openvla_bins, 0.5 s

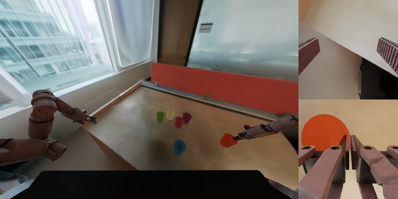R 611 275 585, -13 64 76, 99 12 7, 3. L -435 176 616, 2 58 81, 100 -2 -1, 81. Base. Camera 675, 0 -79 -61

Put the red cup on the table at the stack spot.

129 136 135 128 128 128 93 128 128 128 128 128 128 255 128 128 128
